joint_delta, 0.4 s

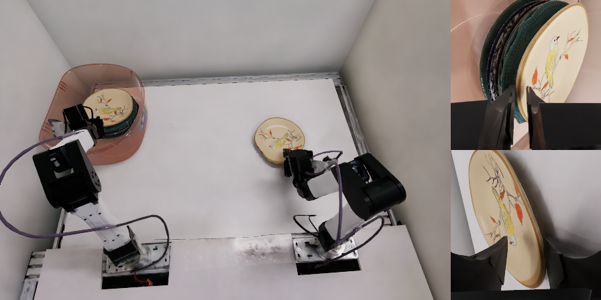R joints 19 93 16 36 27 97, 335 -239 29, 79 -21 -57, -60 -10 -79, 42. L joints 19 109 67 -1 -5 -75, 474 474 89, 63 36 -69, 74 0 68, 11. Camera -133 32 940, 49 -3 -87, -6 -100 0

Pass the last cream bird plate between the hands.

R499500500488495497499 L501501498478501501499
